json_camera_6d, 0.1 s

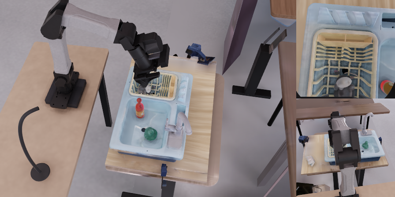R -14 -74 1313, 40 57 72, -12 81 -58, 53. Camera 1109, 0 -58 -81
{"arm": {"position": [-0.014, -0.074, 1.313], "rotation": [0.907, -0.151, -0.393, -0.116, 0.808, -0.578], "gripper": 0.053}}

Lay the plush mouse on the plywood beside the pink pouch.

{"arm": {"position": [-0.007, -0.049, 1.347], "rotation": [0.926, -0.132, -0.355, -0.107, 0.807, -0.580], "gripper": 0.053}}
